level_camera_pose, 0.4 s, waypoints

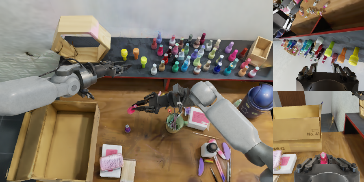R -12 912 370, -87 49 0, 2 3 100, 17. L -42 797 521, 73 43 52, -68 42 61, 42. Camera 1076, 0 90 44, 100 0 0
R497728343413549500502503600017 L489699380573543552432542561042

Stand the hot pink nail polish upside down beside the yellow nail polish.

R498701348400503509509512599000 L479683369579531552446576537042
